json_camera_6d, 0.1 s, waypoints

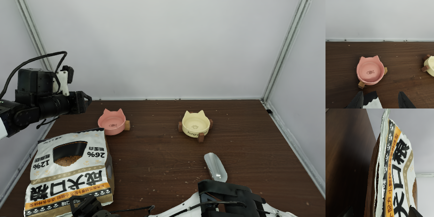R -259 297 588, -82 -20 53, -8 -89 -46, 68. L -267 -28 657, 27 -17 95, 96 -3 -28, 44. Camera 669, 0 -78 -63
{"right": {"position": [-0.259, 0.297, 0.588], "rotation": [-0.565, 0.419, -0.711, -0.082, -0.886, -0.457], "gripper": 0.068}, "left": {"position": [-0.267, -0.028, 0.657], "rotation": [-0.076, -0.985, -0.155, 0.960, -0.030, -0.278], "gripper": 0.044}}

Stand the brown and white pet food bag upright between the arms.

{"right": {"position": [-0.259, 0.297, 0.588], "rotation": [-0.565, 0.422, -0.709, -0.083, -0.884, -0.460], "gripper": 0.000}, "left": {"position": [-0.267, -0.028, 0.656], "rotation": [-0.075, -0.986, -0.149, 0.961, -0.031, -0.276], "gripper": 0.044}}
